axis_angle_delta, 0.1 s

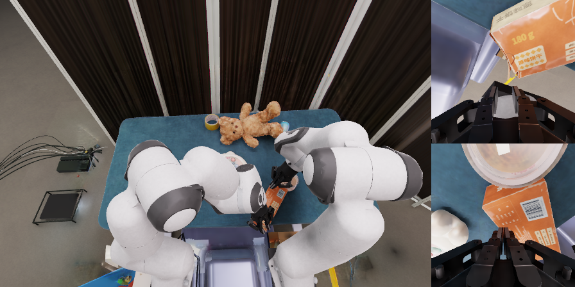R 326 -219 84, -25 46 -85, -88 -48 0, 3. L 129 -150 84, -46 -29 -84, 52 -85 1, 22. Camera -114 39 1102, 56 1 -83, -2 -100 -3

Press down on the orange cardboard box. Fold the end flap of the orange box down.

right position: 0.1 0.0 -0.7
left position: 0.0 0.0 -0.8; gripper: 2.2
